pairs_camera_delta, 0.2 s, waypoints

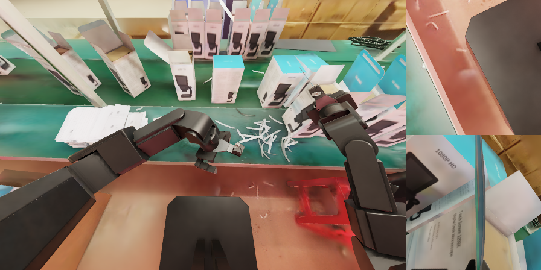R 414 -136 449, 27 -69 67, 59 -43 -68, 2. L 62 86 455, 43 63 65, -46 77 -44, 99. Base. Camera 600, -1 -50 -86

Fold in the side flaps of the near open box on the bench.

R: position x=-2 y=-3 z=-6 rotation rx=+1.4 ry=+0.1 rz=-0.7 grip=-2 | L: position x=+0 y=+0 z=+0 rotation rx=+0.0 ry=+0.1 rz=+0.0 | base forward=+0 left=+0 turn_left=+0.0
